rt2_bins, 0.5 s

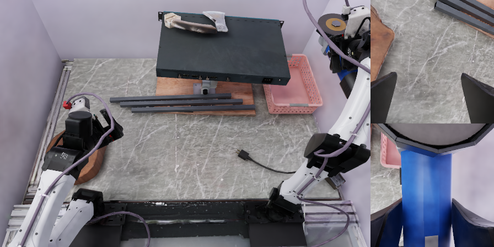R 351 -470 386, 72 -14 -68, 6 -96 27, 58. L 226 256 191, 80 -6 -60, 22 -90 39, 88. Camera -210 21 958, 52 -2 -85, -2 -100 2

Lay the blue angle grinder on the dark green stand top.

0 152 195 128 122 127 183 153 128 128 128 128 128 128 0
